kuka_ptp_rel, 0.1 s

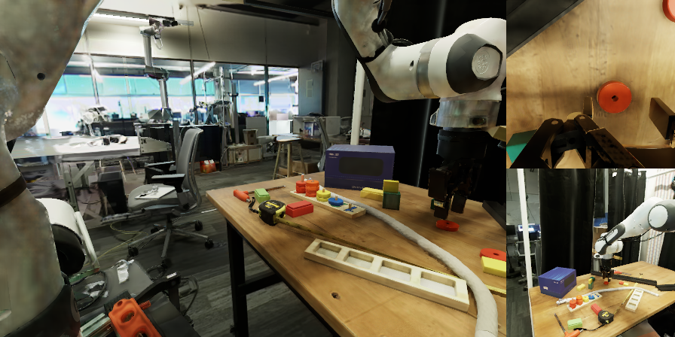R joints -16 38 0 -89 1 125 -94, 668 -193 37, -3 1 -100, -98 22 3, 56. Camera 63 -302 246, 62 75 -22, 76 -65 -3

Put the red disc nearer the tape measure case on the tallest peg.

PTP_REL {A1 -0.16, A2 0.17, A3 0.10, A4 -0.22, A5 0.19, A6 0.52, A7 -0.23}
GRIP(56.5)
